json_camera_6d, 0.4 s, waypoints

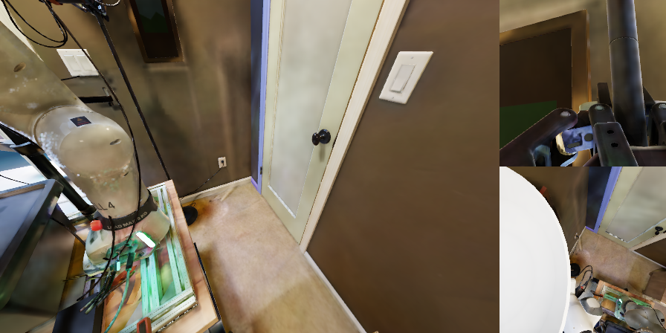R -611 -623 660, -2 0 100, -100 2 -2, 17. Camera 1221, -1 -80 -59
{"arm": {"position": [-0.611, -0.623, 0.660], "rotation": [0.021, 1.000, -0.004, -1.000, 0.021, -0.017], "gripper": 0.017}}

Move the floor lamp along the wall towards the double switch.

{"arm": {"position": [-0.593, -0.627, 0.687], "rotation": [0.043, 0.999, -0.027, -0.998, 0.041, -0.043], "gripper": 0.000}}
